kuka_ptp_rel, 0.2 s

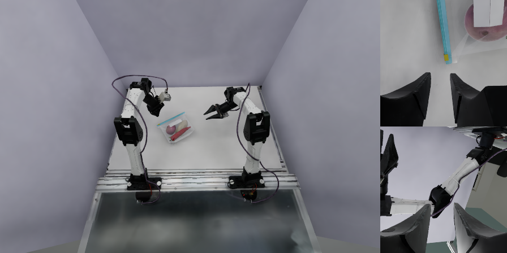R joints 10 121 106 -80 -59 65, 349 -80 204, -21 83 -52, -89 -39 -26, 30. L joints -4 123 121 -82 23 60, 419 239 148, 7 -40 -91, -91 -39 10, 26. Camera -152 13 951, 50 1 -87, -1 -100 -2

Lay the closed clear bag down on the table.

R: GRIP(29.6)
L: PTP_REL {A1 -0.17, A2 -0.70, A3 0.16, A4 0.17, A5 -0.63, A6 -0.02}
L: GRIP(26.1)
